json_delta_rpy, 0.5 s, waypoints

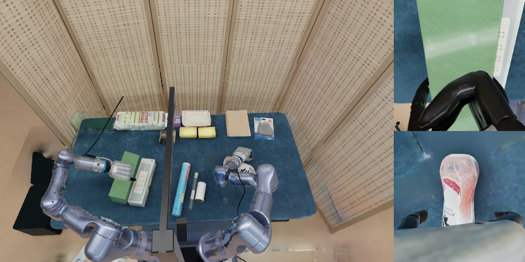R 457 -306 89, 2 1 -100, 89 -46 1, 97, tips -12 76 137, -18 158 142, -26 78 89, -36 77 70, -51 83 61. L 349 304 162, -7 19 -98, -17 -97 -17, 78, tips 26 77 130, 41 143 141, 37 73 85, 46 78 65, 62 74 56. Camera -146 -46 1272, 57 -1 -82, -2 -100 0

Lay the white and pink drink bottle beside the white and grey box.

{"right": {"position": {"x": 2.3, "y": 3.0, "z": -50.8}, "rotation": {"roll": -1.2, "pitch": 1.5, "yaw": -1.5}, "index": {"index_x": 0.0, "index_y": 0.1, "index_z": 0.0}}, "left": {"position": {"x": 2.1, "y": -2.1, "z": 2.9}, "rotation": {"roll": -0.2, "pitch": -0.4, "yaw": -0.2}, "grip": 0.33, "thumb": {"thumb_x": 0.0, "thumb_y": -0.1, "thumb_z": 0.1}, "index": {"index_x": 0.0, "index_y": -0.3, "index_z": 0.0}}}
